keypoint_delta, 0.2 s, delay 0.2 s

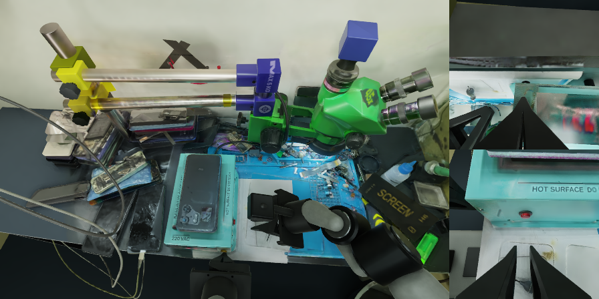R 37 525 115, -70 72 4, 6 1 100, 15. L -33 528 49, 3 77 63, -100 0 6, 0. Camera 575, -5 86 50, 100 6 0

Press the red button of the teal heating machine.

R478499502500499515498499485 L485451473500518473500518473
